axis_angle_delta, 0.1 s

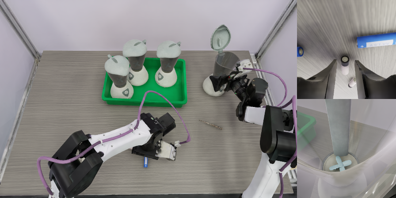R 560 -324 100, 91 40 -5, 40 -92 1, 88. L 248 44 19, 0 6 -100, -98 22 1, 28. Camera -3 7 850, 50 -1 -86, -1 -100 1

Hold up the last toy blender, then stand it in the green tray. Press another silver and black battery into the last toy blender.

right position: 0.0 0.4 -0.6; rotation: 0.46 0.89 -0.02 1.9; gripper: 8.9
left position: 0.3 -0.2 0.0; rotation: -0.75 -0.56 -0.35 0.8; gripper: 2.8
